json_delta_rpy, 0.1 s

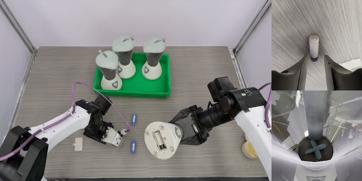R 190 -124 249, -10 70 -71, -89 -38 -26, 60. L 261 178 20, -7 -8 -99, -91 41 3, 28. Camera -3 7 850, 50 -1 -86, -1 -100 1

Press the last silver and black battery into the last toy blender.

{"right": {"grip": 0.23}, "left": {"position": {"x": 0.1, "y": 0.4, "z": -0.1}}}
